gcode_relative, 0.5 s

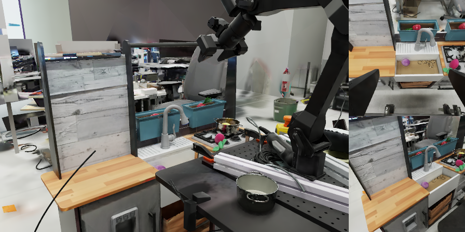R 373 7 458, 77 4 -64, 3 -100 -2, 86. Camera -325 640 530, 79 -55 -28, -57 -82 0

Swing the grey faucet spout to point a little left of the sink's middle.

G91 G1 X118.1 Y-24.5 Z-39.3 A1.0 B-5.9 C-0.3 S86.0
